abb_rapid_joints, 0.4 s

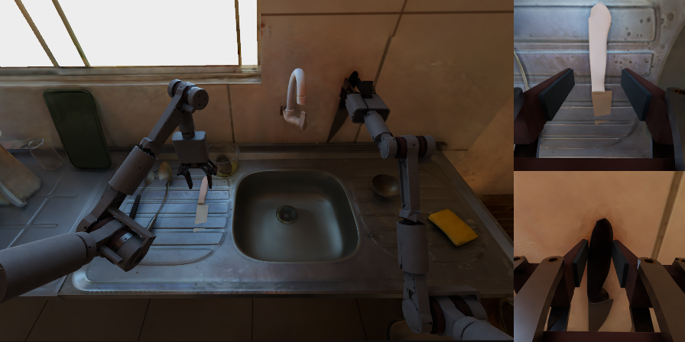R joints 130 -91 -91 -92 -5 43 4, 826 -288 295, 100 -4 -3, -4 -100 0, 28. L joints -134 -100 122 -78 -20 122 -40, 628 188 55, -7 0 -100, 0 -100 0, 55. Torso joints 626. Base. Head 0 46. Camera 113 0 648, 70 1 -72, 0 -100 -1
T_ROB_R: MoveAbsJ [130.0,-90.6,-91.2,-91.5,-5.2,43.5,4.1], vmax, fine, tool0;
T_ROB_R: g_MoveTo 28.2;
T_ROB_L: MoveAbsJ [-133.6,-99.8,121.7,-78.2,-20.2,122.4,-40.2], vmax, fine, tool0;
T_ROB_L: g_MoveTo 55.5;
Set_torso [626.5];
Set_base [0.0,0.0,0.0];
Set_head [0.0,45.8];

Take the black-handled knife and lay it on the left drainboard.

T_ROB_R: MoveAbsJ [133.6,-91.4,-90.4,-93.3,-4.6,52.0,2.2], vmax, fine, tool0;
T_ROB_R: g_MoveTo 0.0;
T_ROB_L: g_MoveTo 56.5;
Set_head [0.0,45.7];
